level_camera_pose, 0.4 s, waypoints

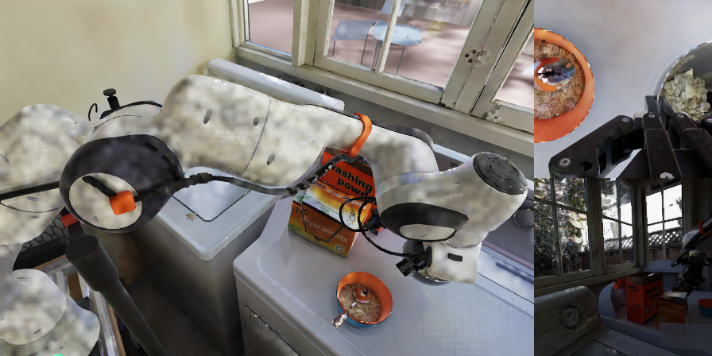R 321 581 350, 6 98 19, 88 -14 45, 3. Camera 685, 0 67 74, 100 0 0
R580645338506598519588486545003

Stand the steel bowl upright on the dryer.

R583654338506597523587484546000
